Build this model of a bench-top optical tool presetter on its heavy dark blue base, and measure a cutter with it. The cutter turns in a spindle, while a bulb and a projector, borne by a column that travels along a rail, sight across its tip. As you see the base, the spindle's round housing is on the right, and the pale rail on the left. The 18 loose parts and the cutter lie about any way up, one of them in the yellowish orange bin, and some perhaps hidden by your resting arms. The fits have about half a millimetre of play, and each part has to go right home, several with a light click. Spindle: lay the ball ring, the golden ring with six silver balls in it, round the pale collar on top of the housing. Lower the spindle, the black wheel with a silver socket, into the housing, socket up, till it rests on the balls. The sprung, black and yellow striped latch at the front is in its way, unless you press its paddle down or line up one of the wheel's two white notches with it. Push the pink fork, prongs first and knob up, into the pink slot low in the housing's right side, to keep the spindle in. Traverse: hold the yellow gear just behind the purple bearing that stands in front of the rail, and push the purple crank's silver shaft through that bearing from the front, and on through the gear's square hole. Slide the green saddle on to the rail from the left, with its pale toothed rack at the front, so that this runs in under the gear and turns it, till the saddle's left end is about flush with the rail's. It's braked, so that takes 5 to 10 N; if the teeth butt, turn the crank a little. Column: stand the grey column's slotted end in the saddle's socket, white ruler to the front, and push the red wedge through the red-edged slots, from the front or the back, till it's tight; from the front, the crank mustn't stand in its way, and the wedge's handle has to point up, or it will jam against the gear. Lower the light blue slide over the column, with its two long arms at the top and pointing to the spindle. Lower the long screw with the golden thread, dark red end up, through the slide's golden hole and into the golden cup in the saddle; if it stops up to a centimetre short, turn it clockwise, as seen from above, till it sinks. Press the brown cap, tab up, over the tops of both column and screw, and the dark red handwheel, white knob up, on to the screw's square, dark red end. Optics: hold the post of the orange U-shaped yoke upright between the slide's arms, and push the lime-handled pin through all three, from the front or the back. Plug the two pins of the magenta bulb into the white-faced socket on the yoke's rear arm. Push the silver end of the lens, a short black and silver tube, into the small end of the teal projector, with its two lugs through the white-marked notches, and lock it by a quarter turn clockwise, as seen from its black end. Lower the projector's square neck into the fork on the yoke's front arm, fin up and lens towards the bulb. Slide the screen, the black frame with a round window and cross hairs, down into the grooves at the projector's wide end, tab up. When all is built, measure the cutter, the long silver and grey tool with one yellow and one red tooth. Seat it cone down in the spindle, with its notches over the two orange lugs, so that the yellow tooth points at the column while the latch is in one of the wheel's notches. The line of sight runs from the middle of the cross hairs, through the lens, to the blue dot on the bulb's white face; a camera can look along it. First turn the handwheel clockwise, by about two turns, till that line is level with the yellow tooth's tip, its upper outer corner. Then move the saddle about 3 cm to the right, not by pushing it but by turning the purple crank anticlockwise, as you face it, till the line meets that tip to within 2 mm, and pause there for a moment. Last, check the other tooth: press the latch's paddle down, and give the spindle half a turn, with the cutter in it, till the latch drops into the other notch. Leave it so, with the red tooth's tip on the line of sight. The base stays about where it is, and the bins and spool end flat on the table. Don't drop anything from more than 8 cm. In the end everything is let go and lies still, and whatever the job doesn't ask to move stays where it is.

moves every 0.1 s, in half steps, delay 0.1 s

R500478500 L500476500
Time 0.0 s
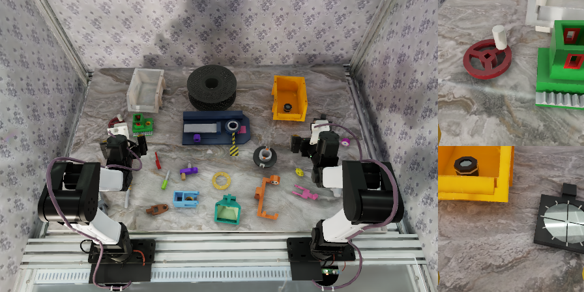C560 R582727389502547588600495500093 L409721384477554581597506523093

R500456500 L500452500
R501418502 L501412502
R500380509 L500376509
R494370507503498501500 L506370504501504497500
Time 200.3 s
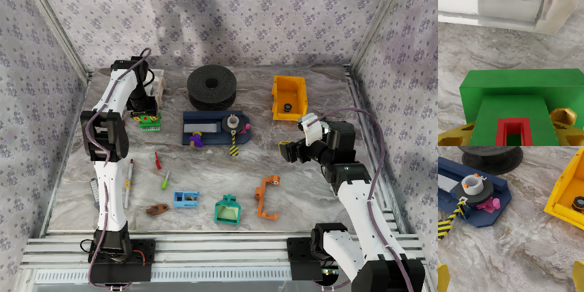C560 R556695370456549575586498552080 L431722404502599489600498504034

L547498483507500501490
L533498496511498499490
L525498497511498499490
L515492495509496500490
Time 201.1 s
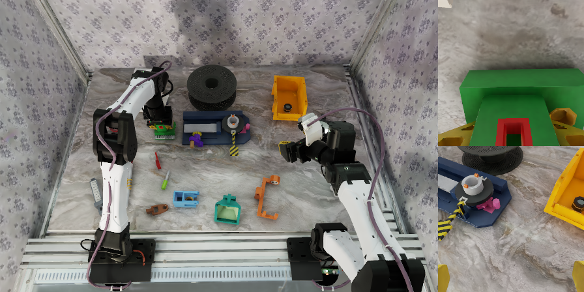C560 R556695370456549575586498552080 L441728403502599490600498502034

L515482493
L512482492
L514482492
L518482492
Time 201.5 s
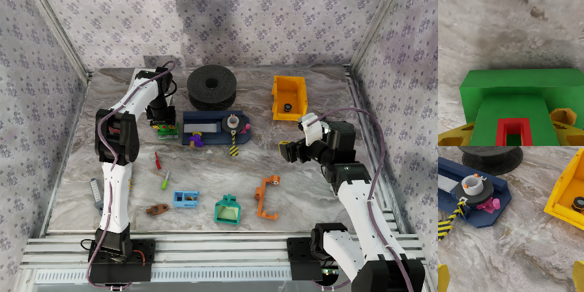C560 R556695370456549575586498552080 L444728402502600490600498502034

L520482491
L515482493
L506482495
L502482495
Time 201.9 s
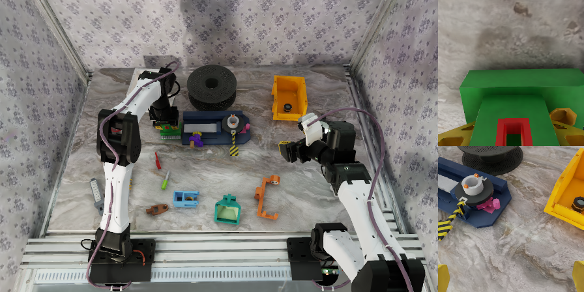C560 R556695370456549575586498552080 L446728402502600490600498502034

L500482496
L500482496
L500482496
L500482496
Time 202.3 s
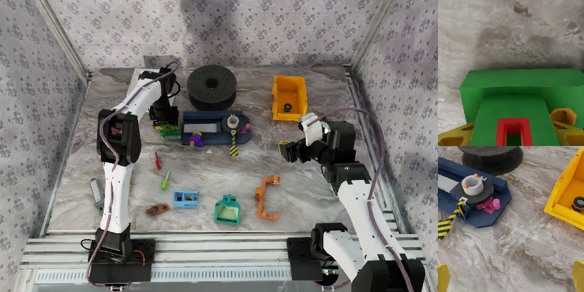C560 R556695370456549575586498552080 L446728402502600491600498503034

L501484497
L501490497
hold
hold
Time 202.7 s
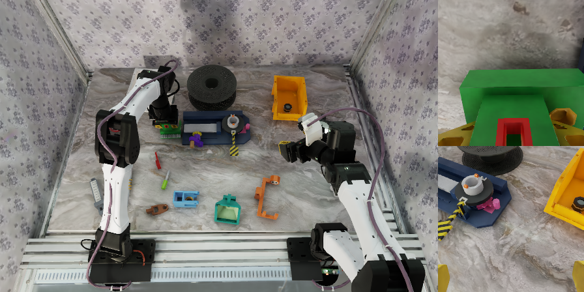C560 R556695370456549575586498552080 L446726401503600492600498503034

L500504500
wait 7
L505502502
L510502502
L512502501
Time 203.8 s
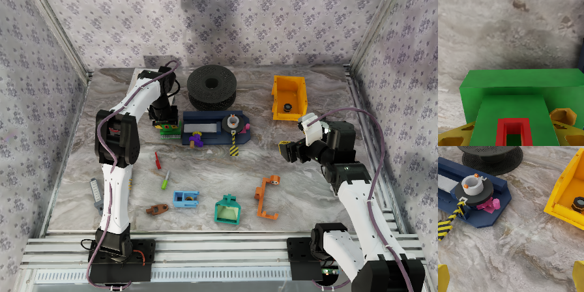C560 R556695370456549575586498552080 L446726401502600492600498503034

L513502500501500502490
L510502502
L504502505
L500502504
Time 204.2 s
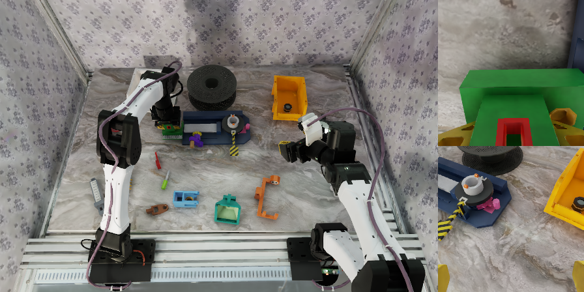C560 R556695370456549575586498552080 L448726401501600492600499502034

L498502505
L498502505
L498502505
L498502505
L498502505
L498500505
L500502504
L498504501
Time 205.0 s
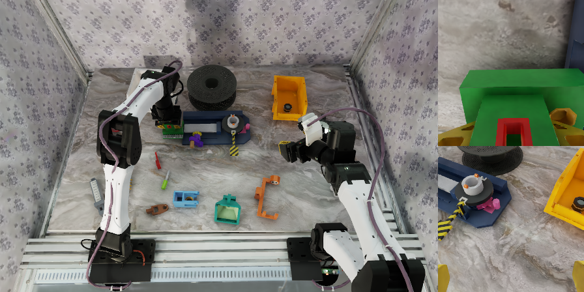C560 R556695370456549575586498552080 L448725402501600494600499502034

L497508499
L497508497
L497508497
L498508496
L498508496
L498508496
L498508496
L498506496
L501504497
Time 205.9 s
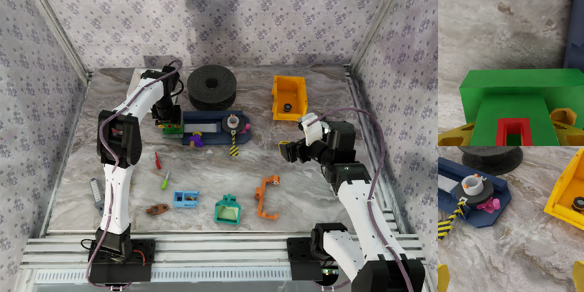C560 R556695370456549575586498552080 L448725402501600493600499502034

L501502497
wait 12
L501500497
L504500498
L506500499
L508500499
L508500499
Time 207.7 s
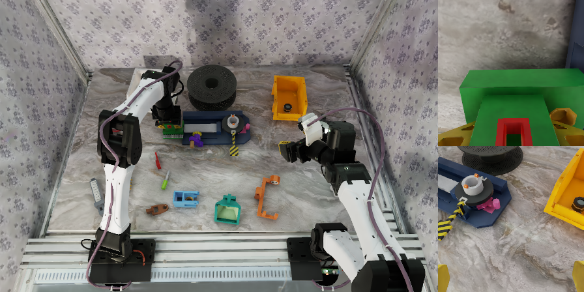C560 R556695370456549575586498552080 L448726401501600493600499503034

L509500500
L509500500
L509500500
L509500500
L509500500
L507500501
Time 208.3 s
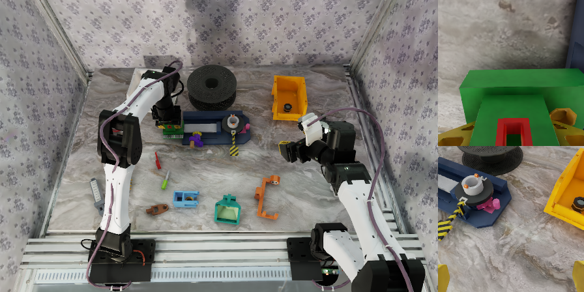C560 R556695370456549575586498552080 L449726401501600493600499503034

L504500500
hold
hold
hold
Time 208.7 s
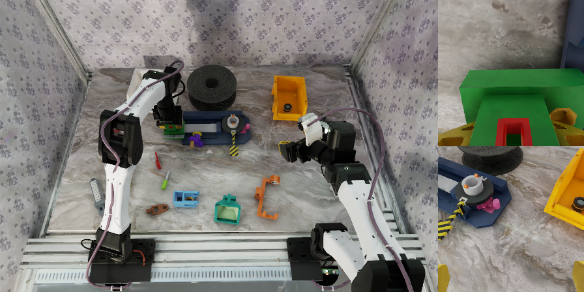C560 R556695370456549575586498552080 L449726401501600493600499503034

L503500501
L504500500
L509500500
L512500501
L509500500
L504498500
L504500500
